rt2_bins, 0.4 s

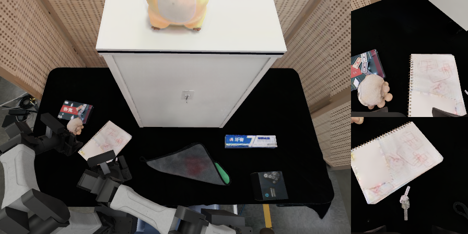R 203 230 58, 53 22 -81, 41 -91 2, 74. L 325 427 103, 58 -41 -70, -54 -84 5, 74. Camera 149 -8 901, 37 1 -93, 7 -100 1

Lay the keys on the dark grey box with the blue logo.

0 128 128 128 128 128 128 0 128 128 128 128 128 128 0
